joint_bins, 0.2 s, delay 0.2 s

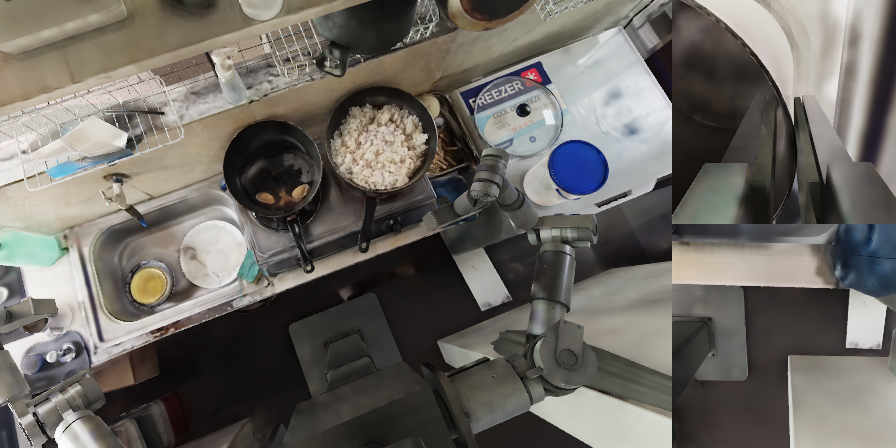R joints 159 -47 -122 -103 80 134 46, 372 -412 324, 1 0 -100, 2 -100 0, 80. L joints -144 -51 114 -41 -42 93 15, 546 784 229, 0 0 -100, 1 -100 0, 6. Camera 276 -40 1353, 19 -7 -98, -36 -93 0

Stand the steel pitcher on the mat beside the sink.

128 128 128 128 128 128 128 255 127 129 128 127 128 130 128 201
